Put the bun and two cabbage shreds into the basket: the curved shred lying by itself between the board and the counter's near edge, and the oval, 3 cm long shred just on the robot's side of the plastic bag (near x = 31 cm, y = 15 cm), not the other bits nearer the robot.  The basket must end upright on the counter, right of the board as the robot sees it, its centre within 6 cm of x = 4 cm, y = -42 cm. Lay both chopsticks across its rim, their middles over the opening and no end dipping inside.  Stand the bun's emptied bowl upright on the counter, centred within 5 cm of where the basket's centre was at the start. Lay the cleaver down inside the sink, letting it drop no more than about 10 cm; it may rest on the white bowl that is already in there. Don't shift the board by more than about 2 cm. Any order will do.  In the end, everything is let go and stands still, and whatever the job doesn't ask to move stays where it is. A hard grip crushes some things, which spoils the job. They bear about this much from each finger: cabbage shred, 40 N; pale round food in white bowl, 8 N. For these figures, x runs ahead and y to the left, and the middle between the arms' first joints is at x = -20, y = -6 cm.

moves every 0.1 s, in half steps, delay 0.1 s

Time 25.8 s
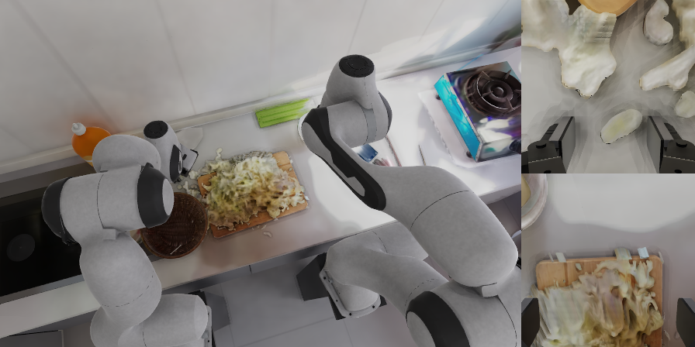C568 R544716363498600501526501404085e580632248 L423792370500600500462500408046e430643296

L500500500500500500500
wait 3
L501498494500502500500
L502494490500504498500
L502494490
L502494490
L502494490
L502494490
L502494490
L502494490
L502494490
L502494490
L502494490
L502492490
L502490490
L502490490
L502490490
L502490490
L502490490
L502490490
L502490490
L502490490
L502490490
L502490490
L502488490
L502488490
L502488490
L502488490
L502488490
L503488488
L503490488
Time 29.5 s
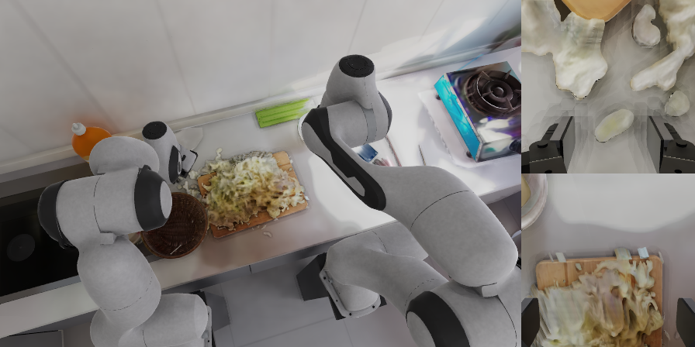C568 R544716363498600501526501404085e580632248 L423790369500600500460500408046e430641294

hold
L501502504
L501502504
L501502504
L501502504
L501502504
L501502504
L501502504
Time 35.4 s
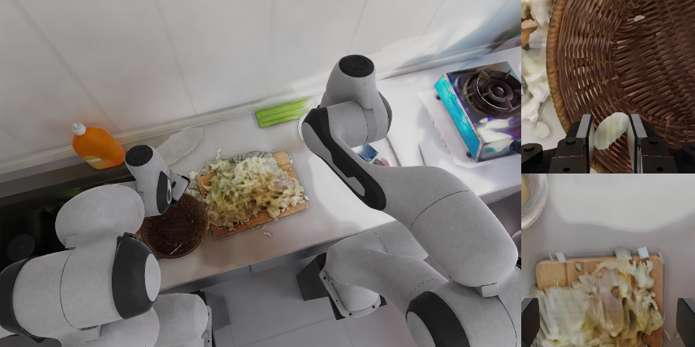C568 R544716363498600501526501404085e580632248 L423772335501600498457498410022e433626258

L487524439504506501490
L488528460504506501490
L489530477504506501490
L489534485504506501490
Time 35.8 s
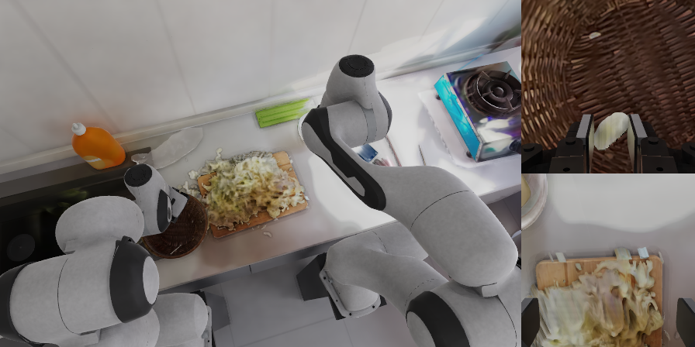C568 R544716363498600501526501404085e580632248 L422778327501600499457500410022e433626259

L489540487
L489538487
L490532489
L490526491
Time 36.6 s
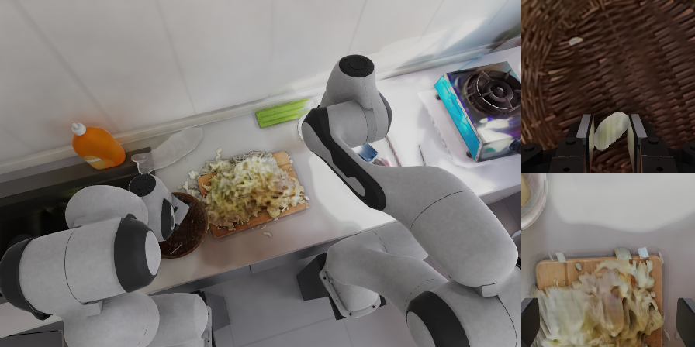C568 R544716363498600501526501404085e580632248 L422786324500600499456499410022e431628268

L493510496
L492504498
L492500498
L492498500
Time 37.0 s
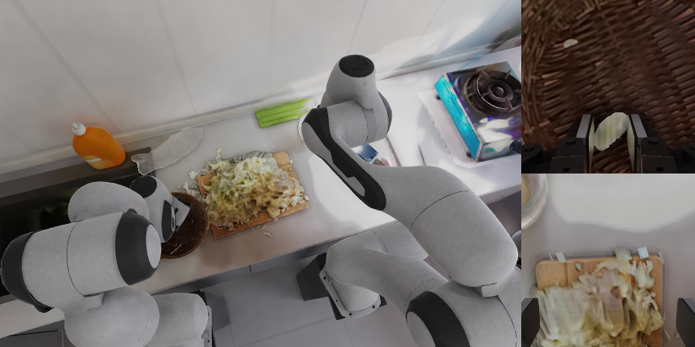C568 R544716363498600501526501404085e580632248 L422787324500600499455499411022e431628270

L492496500
L494498500
L496498499
hold
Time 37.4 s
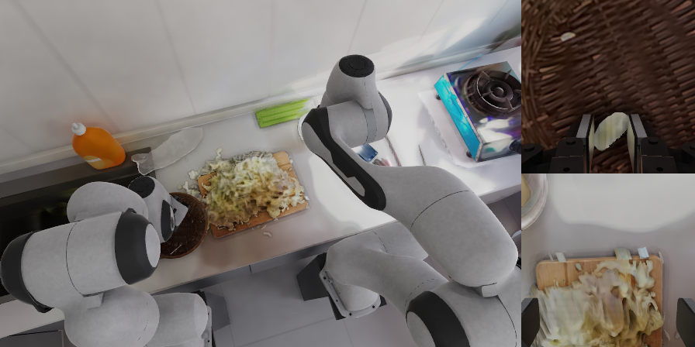C568 R544716363498600501526501404085e580632248 L421787324500600500455500411022e431628270

L505498497
L505498497
L504498499
hold
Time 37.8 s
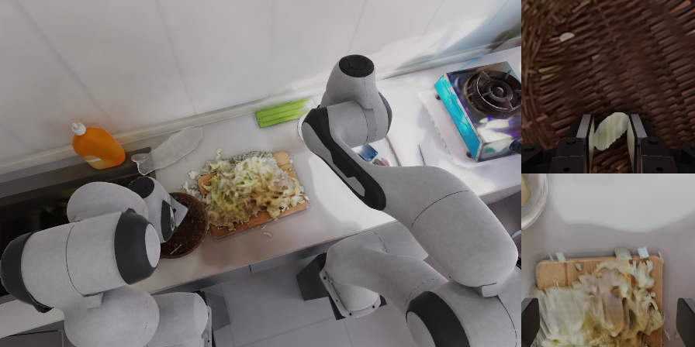C568 R544716363498600501526501404085e580632248 L421787324500600500455500411022e431628270

hold
hold
L500498500500498500514
L500498500500498500514
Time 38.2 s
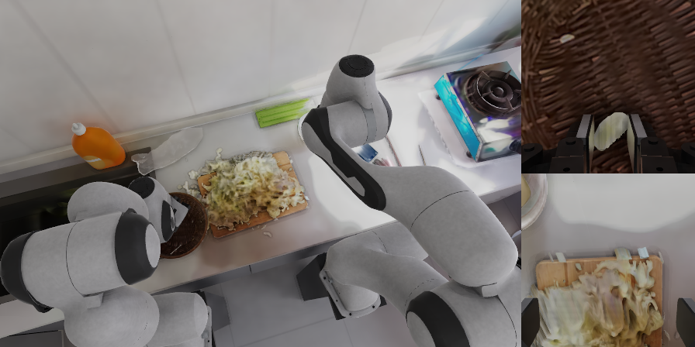C568 R544716363498600501526501404085e580632248 L421787324500600500455500411024e431628270

L500498500500498500514
L500498500500500500510
hold
hold
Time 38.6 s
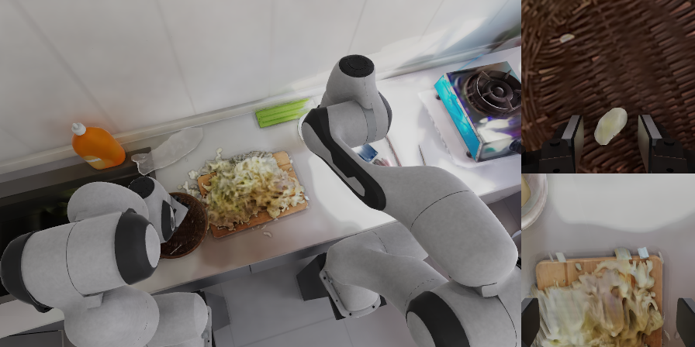C568 R544716363498600501526501404085e580632248 L421787324500600500455500411036e431628269

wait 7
L502484499
L505470497
L524432494
L544398491
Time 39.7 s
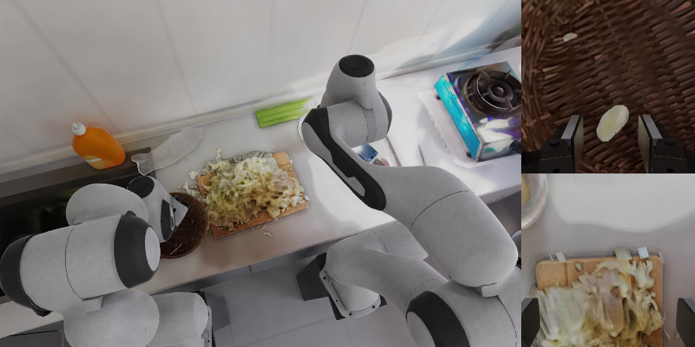C568 R544716363498600501526501404085e580632248 L421785324501600499455500411036e432627264

L567398486
L585408481
L593430476
L596456473
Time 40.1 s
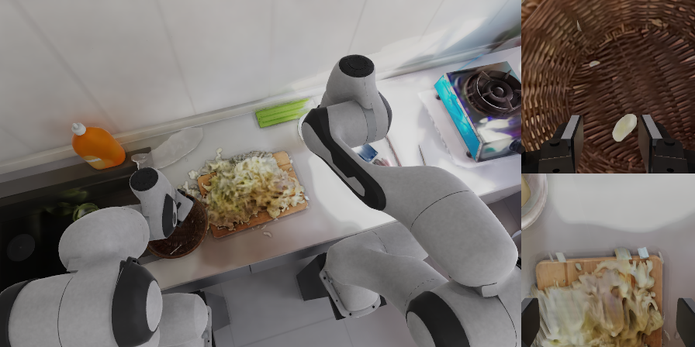C568 R544716363498600501526501404085e580632248 L433770323500600500455500411036e436625245

L600472474
L601480476
L602490479
L604498479
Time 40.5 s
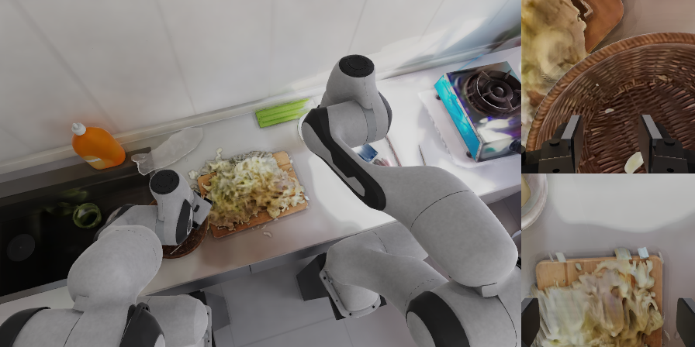C568 R544716363498600501526501404085e580632248 L445767321500600500454500411036e438625237

L604502479
L604508479
L606512482
L607514484
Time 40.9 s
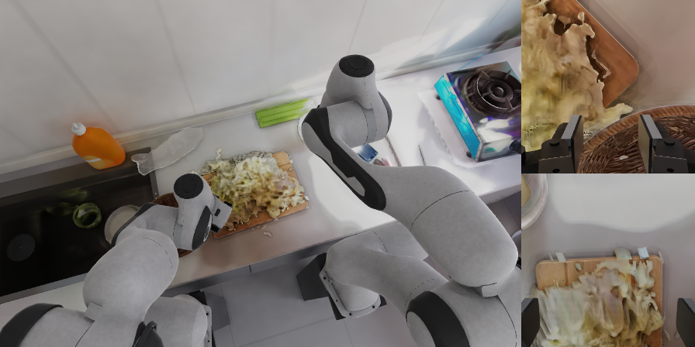C568 R544716363498600501526501404085e580632248 L459767317500600500454500411036e439625235

L611518487
L614520492
L617524493
L621528494
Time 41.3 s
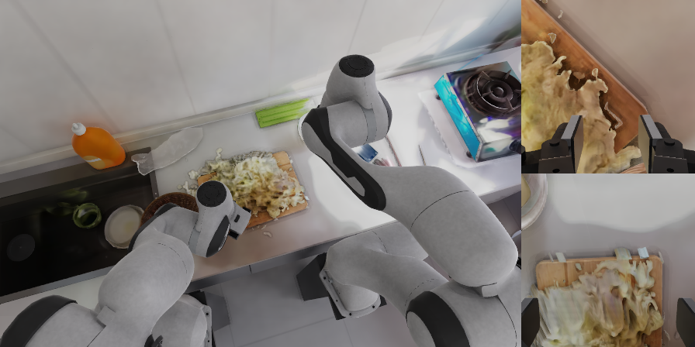C568 R544716363498600501526501404085e580632248 L474768314499600502454501411036e441625237

L624530492495498497500
L624532490495498497500
L622542490495500497500
L612550491495500497500
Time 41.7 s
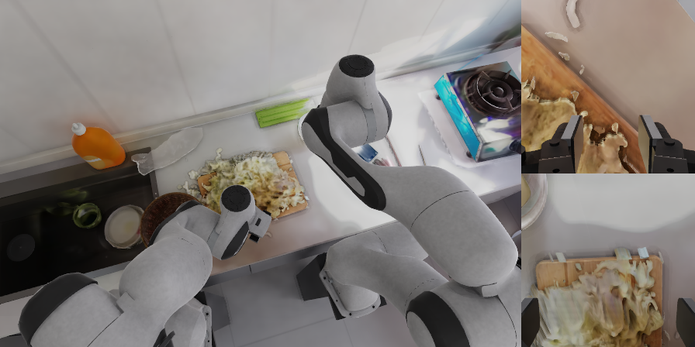C568 R544716363498600501526501404085e580632248 L488770312499600503456502410036e445625244

L599554494494502499500
L583552497492502498500
L568552499492502498500
L555550504494502499500
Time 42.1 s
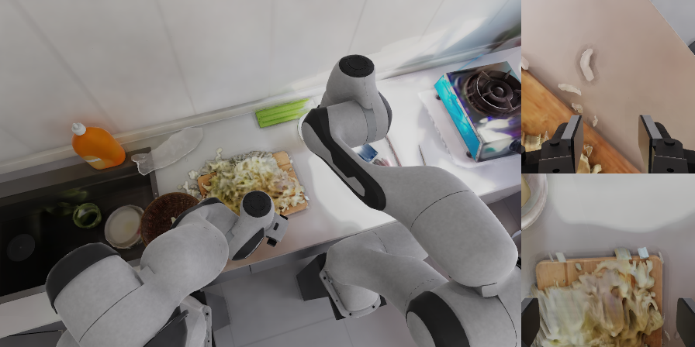C568 R544716363498600501526501404085e580632248 L498775310499600502456501410036e448626253

L545548503
L538544504
L533540506
L531536508
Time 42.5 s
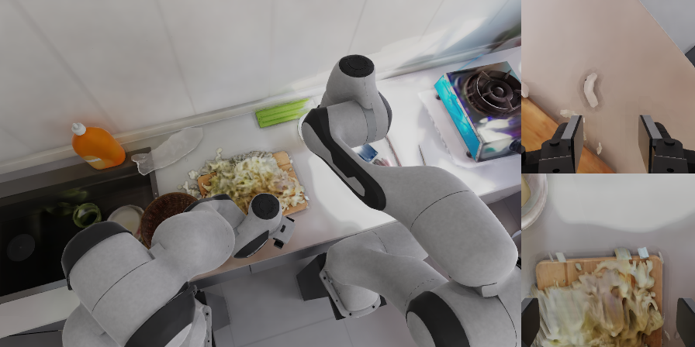C568 R544716363498600501526501404085e580632248 L501779310499600501455500410036e450627260

L529536509
L529536507
L528532505
L526528503
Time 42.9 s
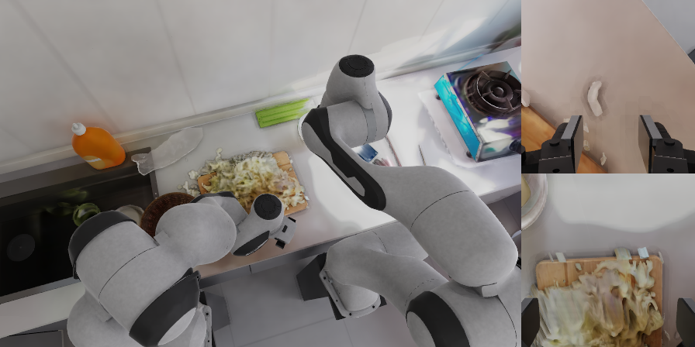C568 R544716363498600501526501404085e580632248 L502781310499600501456500410036e450628264

L524524502
L522520504
L522518504
L522518504
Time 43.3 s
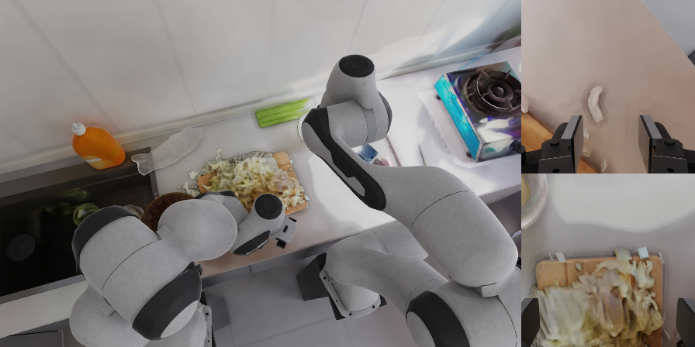C568 R544716363498600501526501404085e580632248 L503782310499600501456500410036e451629266

L518518503
L515516500
L506512500
L502504500
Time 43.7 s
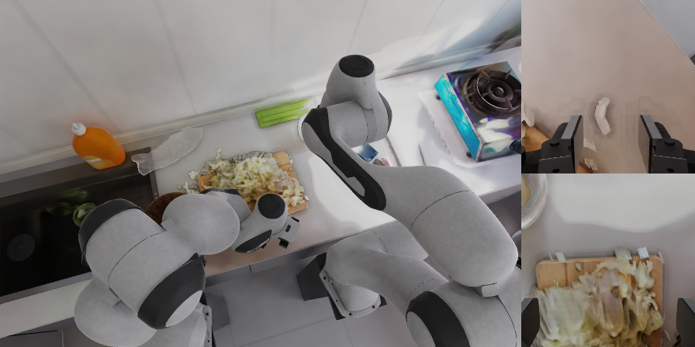C568 R544716363498600501526501404085e580632248 L505784310500600499455499411036e452630269

hold
L498494501
L496492501
L496492501
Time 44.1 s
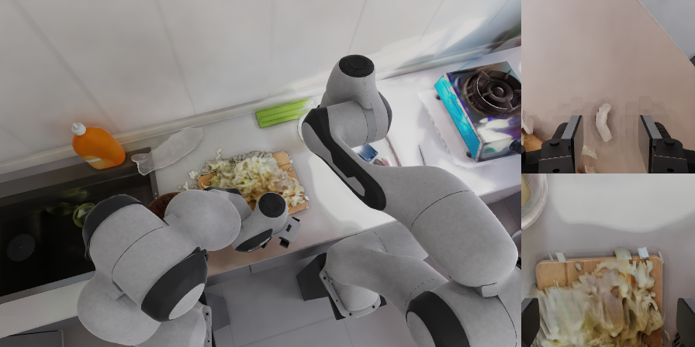C568 R544716363498600501526501404085e580632248 L505785311500600499455499411036e452631270

L496492501
L496492501
L496492501
L496492499
L494494499
L495496497
L493500494
L494502492
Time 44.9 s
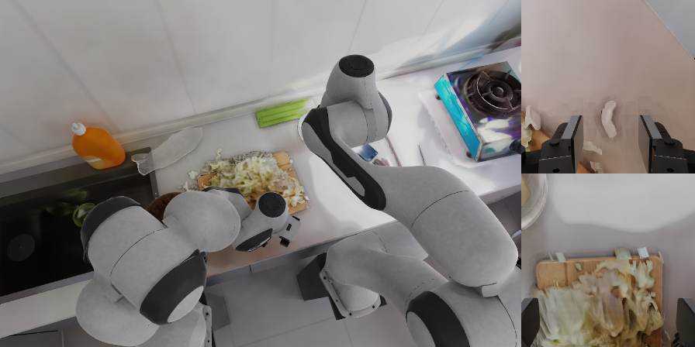C568 R544716363498600501526501404085e580632248 L506784311500600500455500411036e452630270

L496502493
L497500495
hold
hold
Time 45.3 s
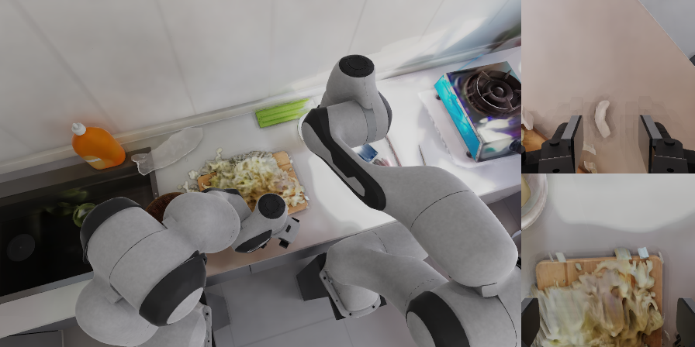C568 R544716363498600501526501404085e580632248 L505784310500600500455500411036e452630269

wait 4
L501504504
L502506507500496498500
L503510511
L504516516500494498500
L504518516
L507524514
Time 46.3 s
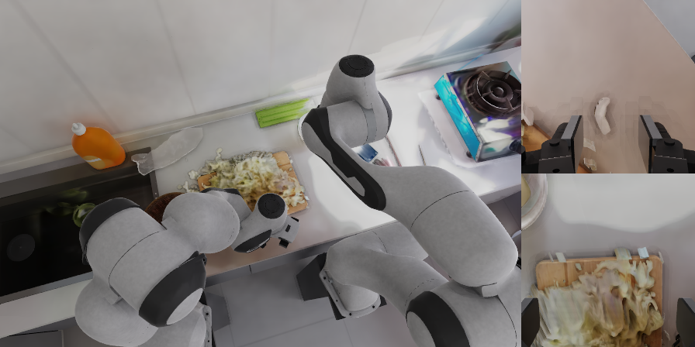C568 R544716363498600501526501404085e580632248 L504784311499600500457500410036e452630269

L512528511
L516530508
L519534505
L521538505
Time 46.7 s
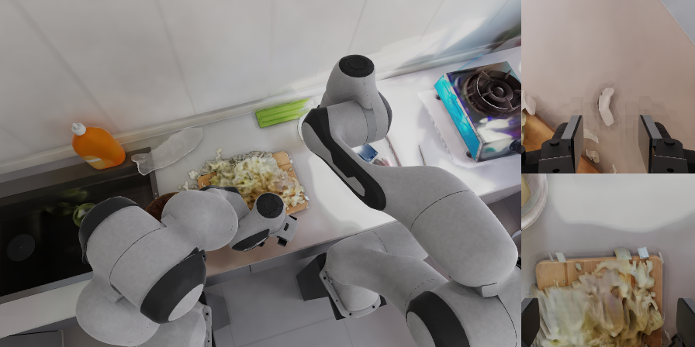C568 R544716363498600501526501404085e580632248 L503785312499600501457501410036e452630270

L521534505
L521536507
L521538507
L520534509
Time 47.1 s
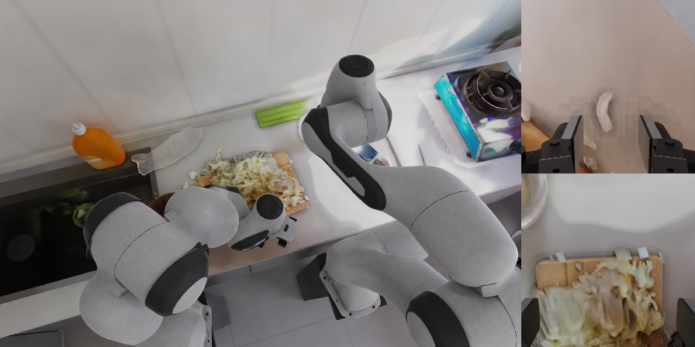C568 R544716363498600501526501404085e580632248 L503787312499600501457501410036e453632273

L521536507
L521538507
L520536509
L518538509
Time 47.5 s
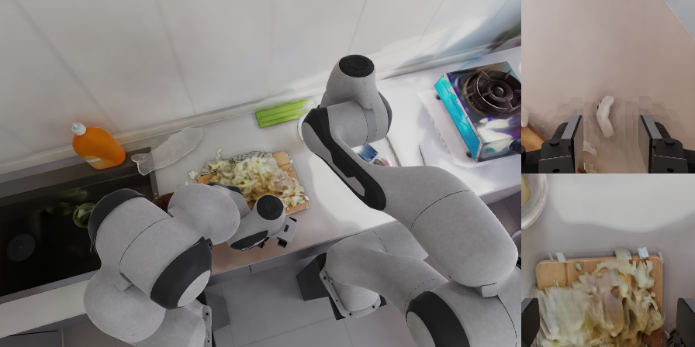C568 R544716363498600501526501404085e580632248 L503789312499600501457501410036e454633275

L518540509
L518536509
L517538506
L517540506
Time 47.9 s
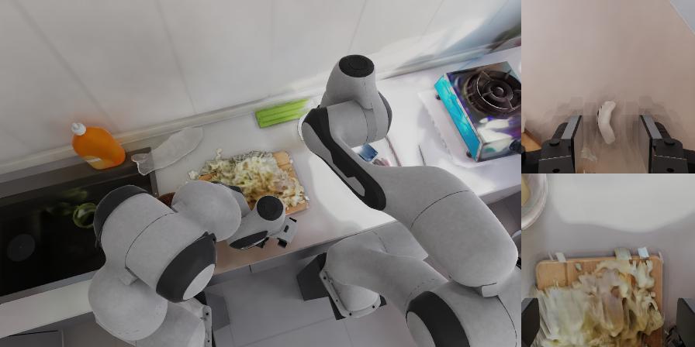C568 R544716363498600501526501404085e580632248 L504791312499600501457500410036e455634277

L516536508
L516538508
L500500500500500500500
hold
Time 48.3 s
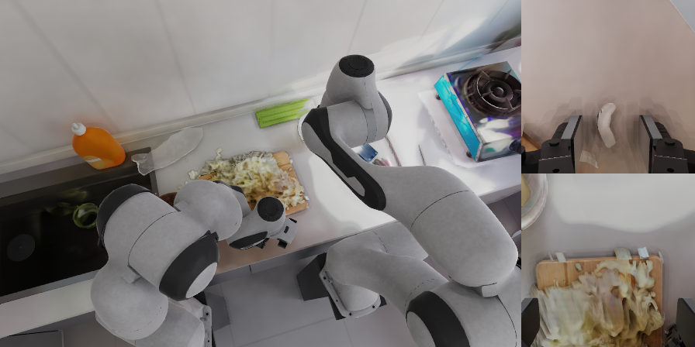C568 R544716363498600501526501404085e580632248 L504791312499600501457501410036e456634277

hold
hold
hold
L498502501500500500464
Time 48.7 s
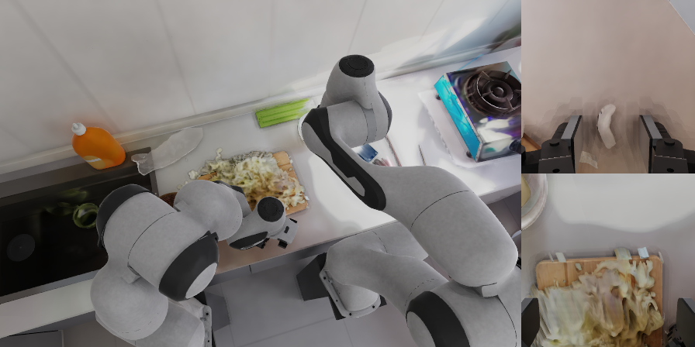C568 R544716363498600501526501404085e580632248 L504791312499600501457501410036e456634277

L498502500500500500464
L500502500500500500464
L500500500
L500500500500500500510
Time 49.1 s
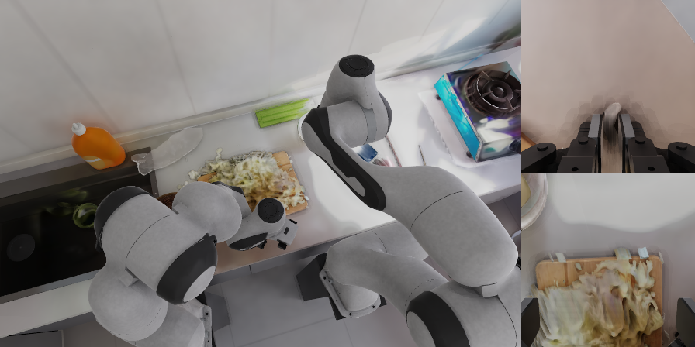C568 R544716363498600501526501404085e580632248 L503790311499600502456501410011e455633276

L500500498500500500510
L500500498500500500510
hold
L500500498500500500479
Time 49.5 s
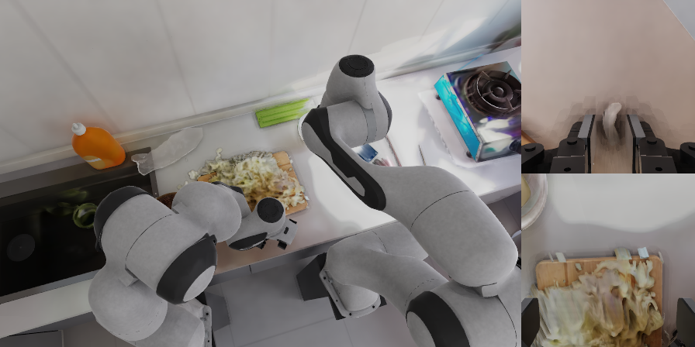C568 R544716363498600501526501404085e580632248 L503790311499600502457501410020e455633276

L500500498500500500479
L500500498500500500480
L500502498500500500491
L500502498500500500490
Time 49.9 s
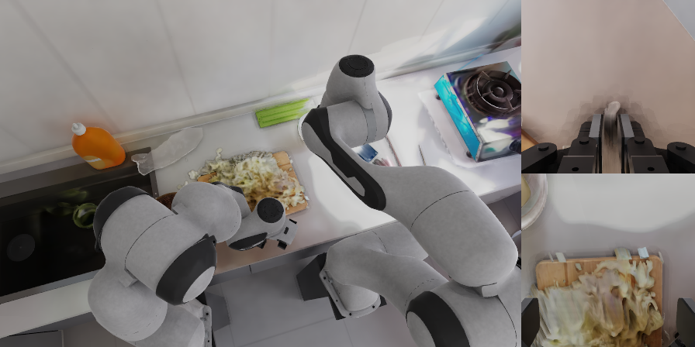C568 R544716363498600501526501404085e580632248 L503790311499600502456501410010e455633276

L502502499500500500490
hold
hold
hold
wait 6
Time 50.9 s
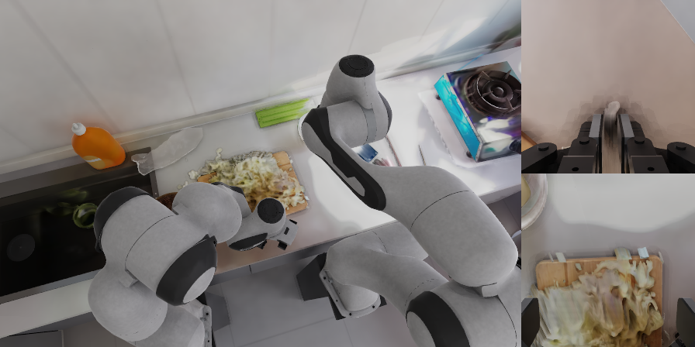C568 R544716363498600501526501404085e580632248 L504790311499600502456501410010e455633275

L498488501
L498472501
L476436504498488500490
L451402506498478501490
L418402514499466504490
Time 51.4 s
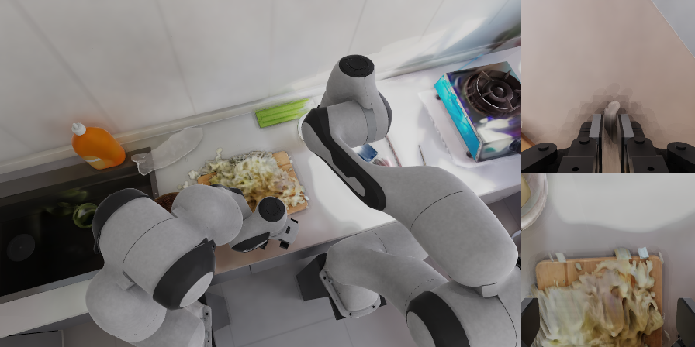C568 R544716363498600501526501404085e580632248 L503785311499600498464498407010e452630268

L393414516503460505490
L383434515503454505490
L384450510501454504490
L388460509499452504490
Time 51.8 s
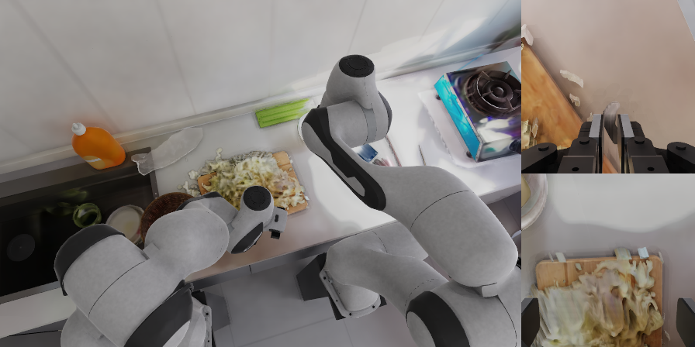C568 R544716363498600501526501404085e580632248 L488775312497600497487497401010e446626254

L392462510497450503490
L394462510497448503490
L396460511498448501490
L397460509500446502490
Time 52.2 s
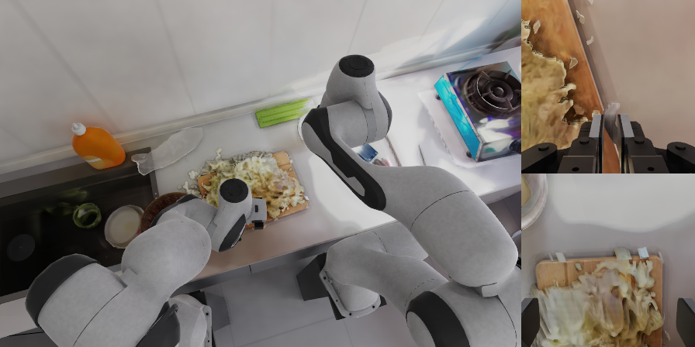C568 R544716363498600501526501404085e580632248 L473771314496600494513494401009e443625244

L397460509500446502490
L396466511500450502490
L397472515500456502491
L398478519500460502491
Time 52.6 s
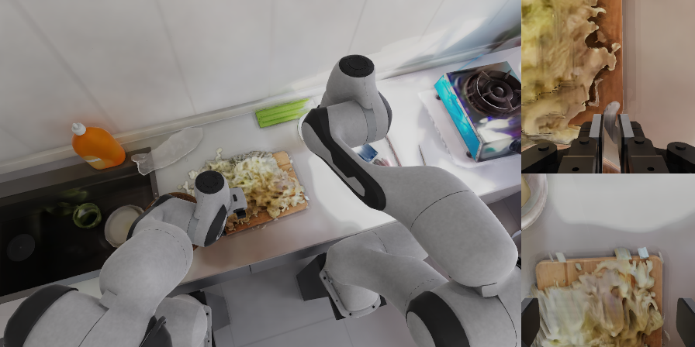C568 R544716363498600501526501404085e580632248 L461768315496600492534494406009e441625239

L398488526500468502491
L399498530500474502491
L398504534499480504491
L399516538497484503491
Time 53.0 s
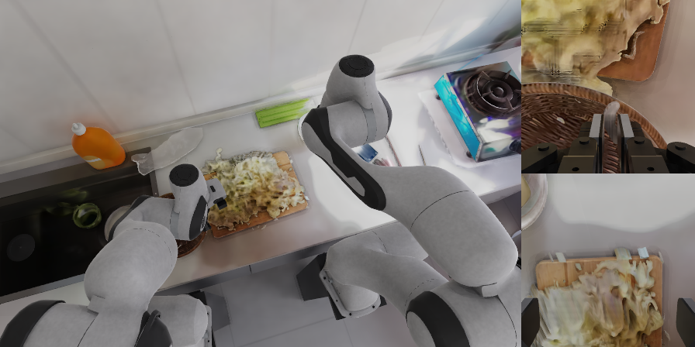C568 R544716363498600501526501404085e580632248 L446767319498600491551494414009e440625239

L401530541497488503491
L408540547498490501491
L428560541
L448572534
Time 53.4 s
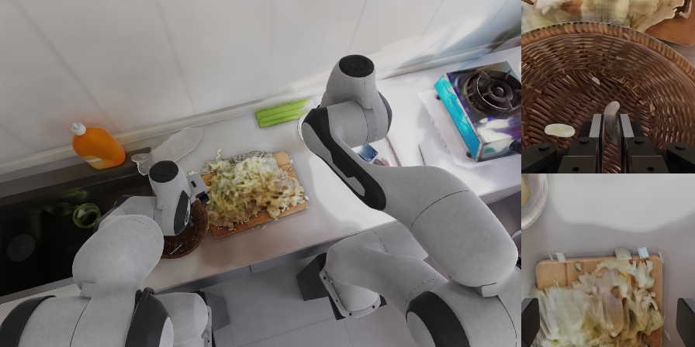C568 R544716363498600501526501404085e580632248 L435770322497600491557495418009e439625245

L464574528
L474570522
L478558523
L480542522
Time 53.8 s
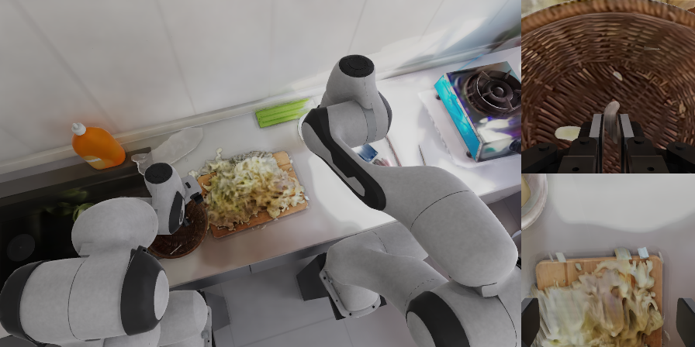C568 R544716363498600501526501404085e580632248 L431779323497599490556493418009e436625257

L480534522
L482528522
L482526520
L482528520
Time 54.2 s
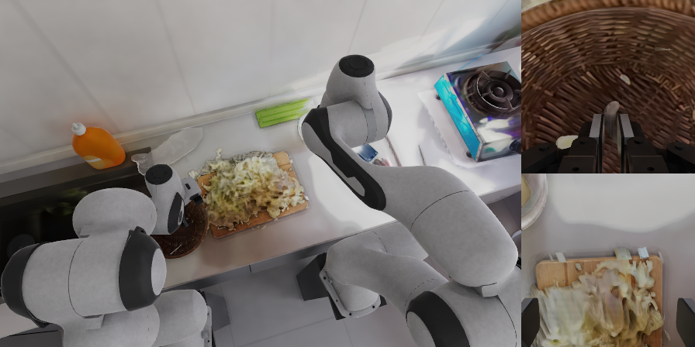C568 R544716363498600501526501404085e580632248 L430783323497599490556493418009e434627264

L483528518
L483524518
L485522519
L485518519
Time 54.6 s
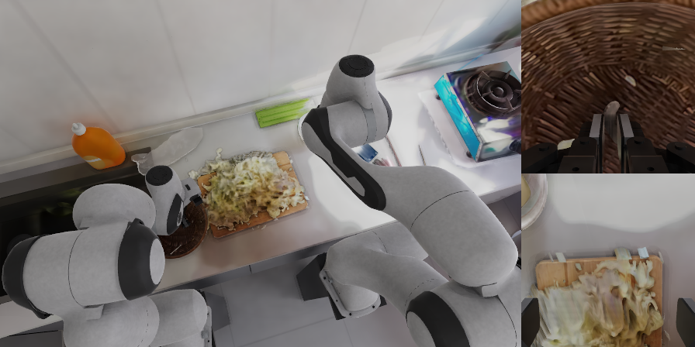C568 R544716363498600501526501404085e580632248 L430785323497599490556493418009e433627266

L487514517
L487512517
L487510517
L487510517
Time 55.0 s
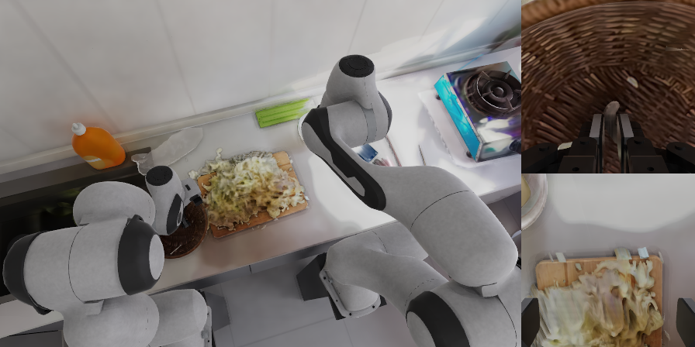C568 R544716363498600501526501404085e580632248 L429785324497599490556493418009e433628268

L487510517
L488510514
L493508511
L499506506
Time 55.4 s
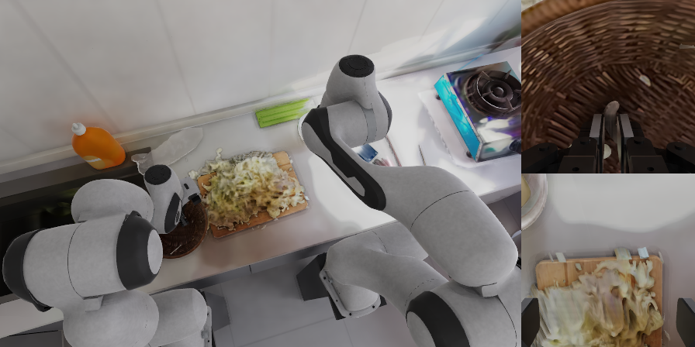C568 R544716363498600501526501404085e580632248 L427787326497599490556493418009e432628270

hold
L504498499
L504496499
L502494499
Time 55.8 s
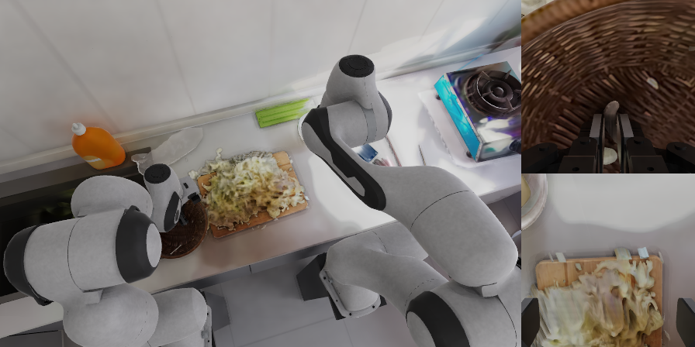C568 R544716363498600501526501404085e580632248 L428787326497599490556493417009e431629271

L500494498
L499494498
L499494498
L499494498
L499494498
L499494498
L499494498
L499496498
L501496496
